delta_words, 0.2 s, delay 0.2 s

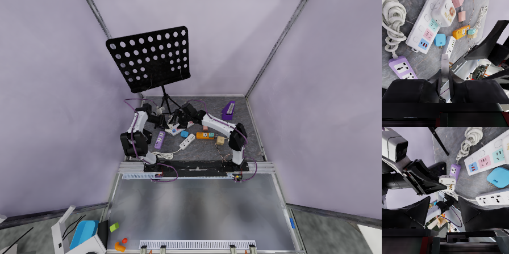R -128 724 420, -74 63 24, 64 77 -2, 79. L -188 770 420, 71 69 14, 70 -67 -22, 16. Camera 941, -1 88 48, 100 1 0

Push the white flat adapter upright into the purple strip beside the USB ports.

R right 11 down 50 away 3 tipnear 3 cw 1 tipright 9 close 1 L close 15
